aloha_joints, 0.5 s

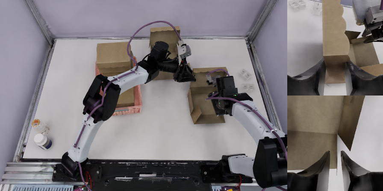R joints 7 71 42 -33 10 -12, 263 -308 73, 48 -11 -87, 23 -94 25, 19. L joints -39 135 107 12 53 0, 386 -184 158, -7 -98 -17, -97 3 24, 28. Camera -175 11 956, 50 2 -87, 1 -100 -2
[-0.685, 2.359, 1.861, 0.201, 0.931, 0.004, 0.32, 0.119, 1.246, 0.729, -0.568, 0.175, -0.212, 0.21]

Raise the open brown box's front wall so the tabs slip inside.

[-0.689, 2.357, 1.858, 0.190, 0.911, 0.000, 0.27, 0.112, 1.223, 0.717, -0.561, 0.118, -0.222, 0.23]
